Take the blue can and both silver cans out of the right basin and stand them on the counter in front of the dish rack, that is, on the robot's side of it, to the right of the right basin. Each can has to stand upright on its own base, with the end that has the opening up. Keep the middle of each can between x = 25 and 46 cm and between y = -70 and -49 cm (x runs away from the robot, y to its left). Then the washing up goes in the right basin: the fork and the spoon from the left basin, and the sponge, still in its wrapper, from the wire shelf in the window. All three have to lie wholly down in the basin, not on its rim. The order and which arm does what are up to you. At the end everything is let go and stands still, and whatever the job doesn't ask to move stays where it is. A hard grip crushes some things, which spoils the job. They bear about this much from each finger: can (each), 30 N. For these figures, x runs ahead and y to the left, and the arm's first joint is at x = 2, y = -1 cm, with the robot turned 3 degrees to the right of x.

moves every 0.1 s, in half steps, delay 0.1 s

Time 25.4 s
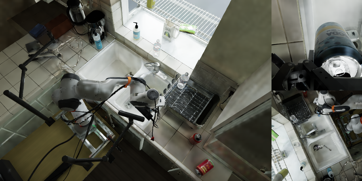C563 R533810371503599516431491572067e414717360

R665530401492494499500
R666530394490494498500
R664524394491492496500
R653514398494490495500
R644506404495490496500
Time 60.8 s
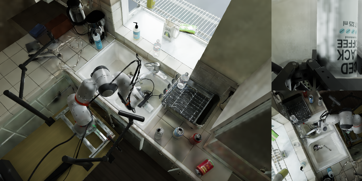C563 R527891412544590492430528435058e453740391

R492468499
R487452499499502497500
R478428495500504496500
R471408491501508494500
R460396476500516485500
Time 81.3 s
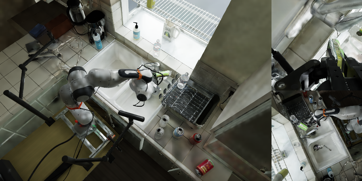C563 R547810442538547579468426560011e424719374

R441638441511508520490
R454642446516512527490
R478644457517520536490
R498644466514526541490
R532642483505538548490
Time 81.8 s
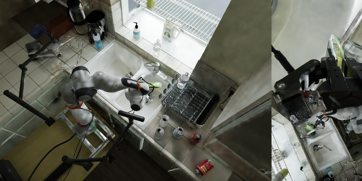C563 R531835434532552579482421559011e426720375

R554638498498548554490
R576632512492552547490
R588630520488550541490
R583622520488542527490
R578618513489534519490
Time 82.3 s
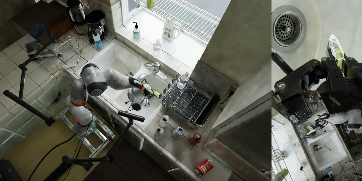C563 R532861433531564570523423560011e439728386

R566600503493524510490
R559586496497518503490
R552560492500514500490
R546540490502512496490
R543520493502510495490
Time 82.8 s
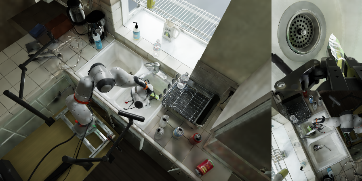C563 R536880436531571563538430561011e449740397

R542506495502508495490
R540500494503506493490
R538500493503506493490
R536500492502506495490
R536502492502506495490
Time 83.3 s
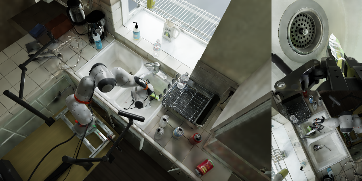C563 R537881436531572563539430560011e450741398

R533502491501506494490
R524506491500504496490
R514506493
R506504496
hold
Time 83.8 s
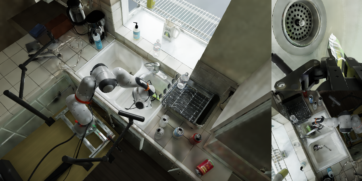C563 R542882435535570562539429559011e451743398

R497496501
R497496501
R495496502
R495496502
R495496502
R495496502
R496496500
R496496500
R496496500
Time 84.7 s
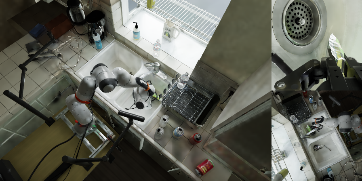C563 R542882435535570562539429559011e452743399

R496496500
R496496498502500501540
R495494498502500501540
R494488495502500501540
R493482492502500501527
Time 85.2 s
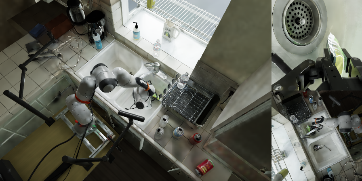C563 R542882435535570562539429559030e451743398

R485460485502500501514
R477442474
R461414460500498504500
R444394449501496507500
R418374439502496516500
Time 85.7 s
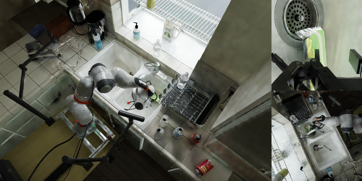C563 R541877431536570562538429559051e449739396

R396362434501496522500
R369364441501494531500
R349372450500494535500
R337382477497490536500
R332390499493488534500
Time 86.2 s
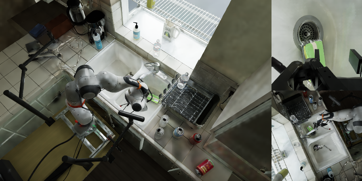C563 R525857421522574563545435561051e431723379

R338390535488484527500
R347390558485482519500
R360400586479480513500
R372412600475478506500
R390444609470480504500
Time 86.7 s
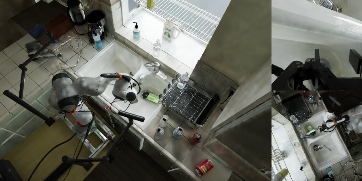C563 R491837429497581558548450572051e405715360

R404474611466482502500
R414516615462484501500
R420546620458484501500
R430574622457486498500
R441596627456488496500
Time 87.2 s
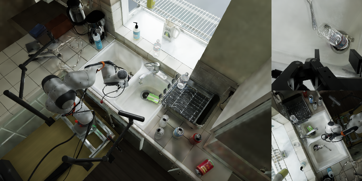C563 R467835450487591539538468587051e398715362

R441616622458488490500
R435628620460488486500
R430636607466486483500
R424636597471486481500
R433634582480488482500
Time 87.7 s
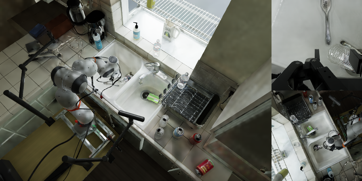C563 R449857466490599511527492596051e409717381

R439630572485490485500
R460618561490494487500
R474610552496496489500
R493592545500498491500
R504580541502500495500
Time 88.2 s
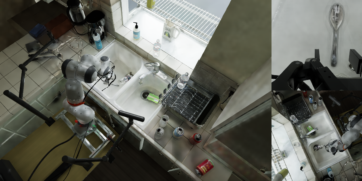C563 R437877471497600499520501598051e418725399

R507558538504500495500
R509540539504502495500
R507522538504502495500
R505510537506502496500
R506504536506502496500
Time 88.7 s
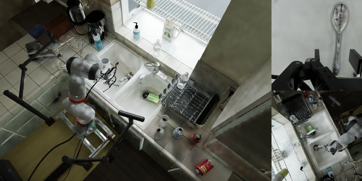C563 R437888472498600498519503598051e421731408

R505504533506502496500
R505504533506502496500
R503504532506502496500
R503506528
R501506518
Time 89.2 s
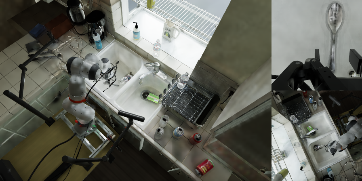C563 R438888474499600499520501598051e421731409

R500506511
R498504504
hold
hold
R498496499
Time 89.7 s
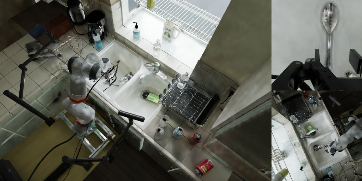C563 R438890476499600500520500598051e422733411

R498496499
R498496499
R498496499
R499496497
R501496498
R501496498
R501496498
R501502498500500500477
R501510498500500500477
R503528499500500500478
R503546499500500500494
R503564499
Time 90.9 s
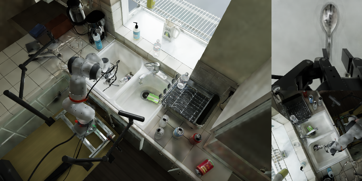C563 R437890477499600501520500598028e423733411

R505574498
R506574501
R506568505
R506556507
R507546508
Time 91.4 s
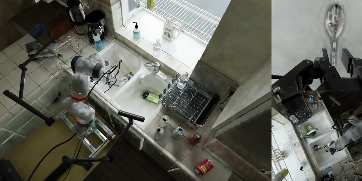C563 R437900476498600501520500598028e425739417

R508536506
R509528504
R508522501
R508516501
R508514501
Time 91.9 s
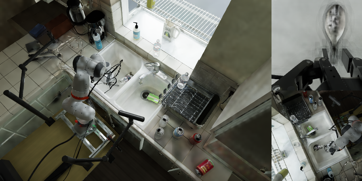C563 R437904476498600501520500598028e426742420

R508514501
R507514499
R506512501
R503510499
R502506501
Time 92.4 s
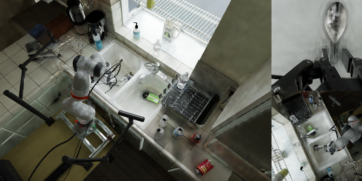C563 R438905476499600500520500598028e426743421

hold
hold
hold
hold
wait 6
R501498498500500500473
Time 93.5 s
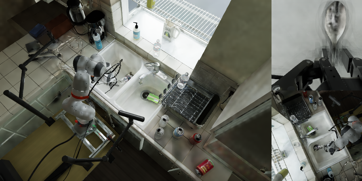C563 R438906477499600500520500598028e425744422

R501498498500500500473
R501498498500500500474
R501498498500500500490
R499498497500500500492
R499498497500500500492
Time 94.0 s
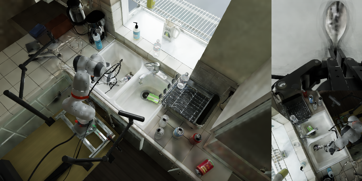C563 R438906477499600500520500598009e425744422

R499498497500500500492
hold
R495492496499500502492
R491488496498500504492
R478470490496502509492
R465454486493502515492
R454424480491498520492
R449398473490494522492
R456366465491484520492
R466342458492474518492
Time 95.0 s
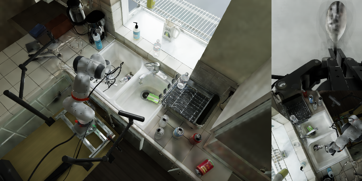C563 R432897476491600497520505598009e427738414

R491322448497464512492
R512312440499460506492
R536314429504458502492
R550320424505458498492
R563334419509460495492
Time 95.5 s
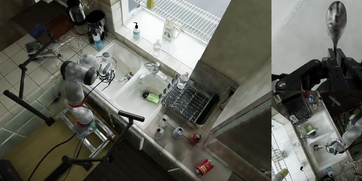C563 R436867468488599493499507600009e416722392

R571344416509462495492
R582362410509462495492
R590374407510464498492
R601396403509464500492
R608412397508464501492
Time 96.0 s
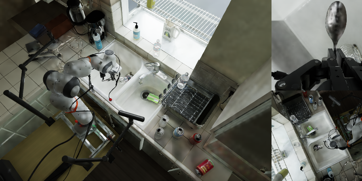C563 R454841452497600494477505597009e399715371

R614440391506462501492
R621460387504462500492
R619492391504464502492
R615516394504464502492
R604548409505466502492
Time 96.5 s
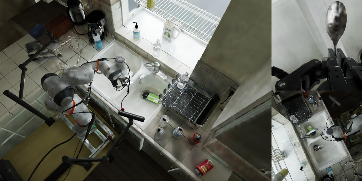C563 R476832432499600497461503592009e394715363

R600576424505468502492
R585616442505470502492
R579646452505470504492
R564670465503474503492
R553682474503478503492
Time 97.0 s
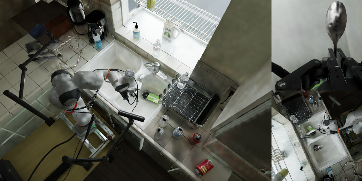C563 R494847413500600500445500584009e407716367

R540676485503484503492
R529668493503486503492
R523644502503490503492
R524626506503492503492
R524600511503494503492
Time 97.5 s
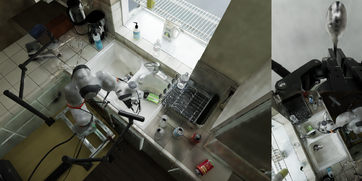C563 R498877408499600500439500579009e431723380

R522584514504496502492
R519562515504496502492
R516546514505496502492
R514528513505496502492
R514516513505496502492
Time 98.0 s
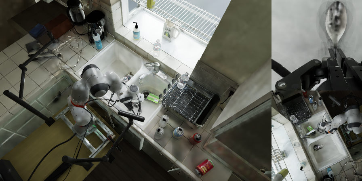C563 R499890408499600500438499579009e442730385

R512510512
R511508514
R510510513
R508510512
R507510510
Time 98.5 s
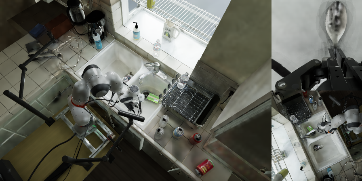C563 R500890408498600501438498578009e443730386

R506510505
R504508502
hold
hold
hold
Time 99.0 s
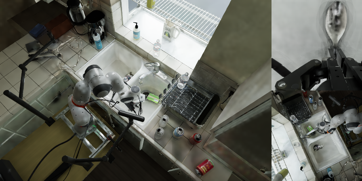C563 R501892409498600502437497578009e445732386

R497496501
R498496499
R498496499
R498496499
R498496499
R498496499
R498496499
R498494499498500499524
R498492499498500499524
R498486499498500499524
R498478499498500499513
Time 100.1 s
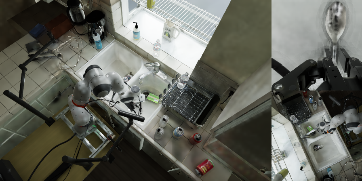C563 R501892409498600502437497578026e444732386

R498454499
R496432498
R493398497500500500500
R488372497
R481340498501500498500
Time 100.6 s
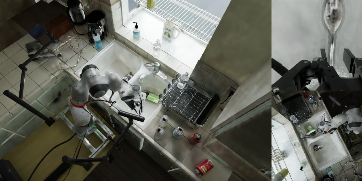C563 R503884411498600503437497577033e439728383

R475320502501500498500
R466310513503500497500
R461310524504502495500
R452332544505502494500
R449354560505504494500
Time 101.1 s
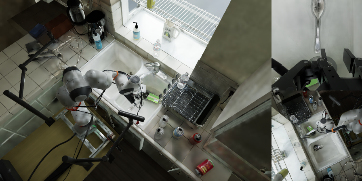C563 R502851416499600508435493576033e416717372

R442390586503504493500
R439416606501504492500
R440448633499504493500
R442470649499504493500
R453498663498502495500
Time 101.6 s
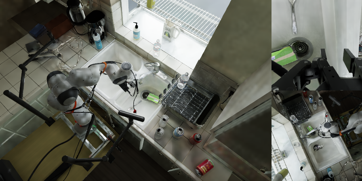C563 R491831436505599513434494575033e401715366

R468518670498502495500
R488550674498502495500
R504576677498500495500
R515602678
R520618676500500496500
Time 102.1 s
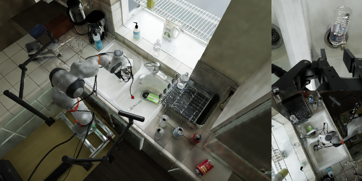C563 R481832463508599514432495573033e406716374

R525632669500500496500
R527642661501502494500
R529652646501502492500
R531658637500504489500
R535658612500504489500
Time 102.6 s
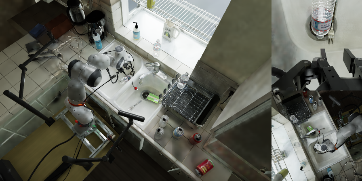C563 R481853491510598515430496572033e426726396

R536654595500504489500
R537638574500504491500
R536624558500504491500
R533602543500504491500
R528586535499504493500
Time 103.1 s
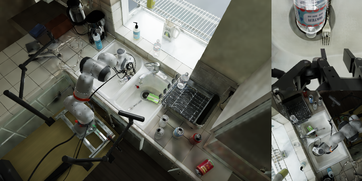C563 R484879506512598515430498572033e436743415

R522566525501504494500
R520550520501502494500
R516534514501502494500
R513524510499502493500
R510518507499502493500
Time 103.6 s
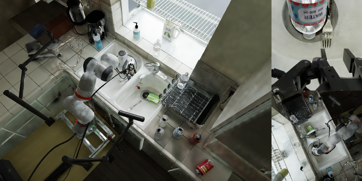C563 R487889510513598515431498572033e439752421

R508518506499502493500
R507518503499502493500
R507518503498504495500
R505518504
R504514506
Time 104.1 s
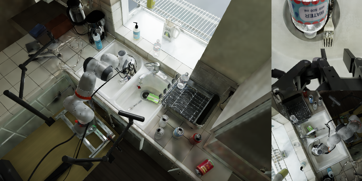C563 R488890510515598515431500572033e439752421

R505508504
R504502502
hold
R501496498
R499496497
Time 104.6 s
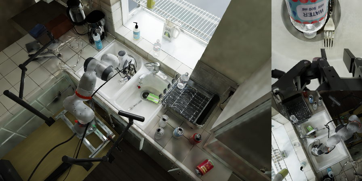C563 R488892511516598514432500573033e439755423

R497496497
R497498497
R497498497
R497498497
R497498497
R497498497
R499504497
R501510498
R504528502
R506548505
R510562507
R516570514
R516568518
R517562521
